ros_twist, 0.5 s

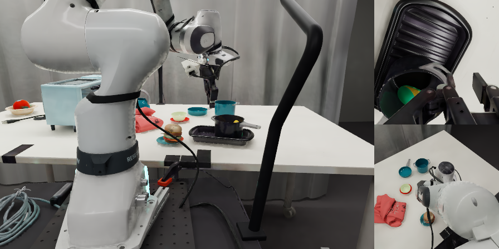R 498 -298 140, 23 -10 -97, 97 8 23, 30. Camera -485 -121 338, 96 -8 -28, -8 -100 0

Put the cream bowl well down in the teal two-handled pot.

twist: {linear: {x: 0.109, y: 0.031, z: -0.001}, angular: {x: -0.03, y: -0.16, z: 0.69}}
gripper: {position: 0.030}
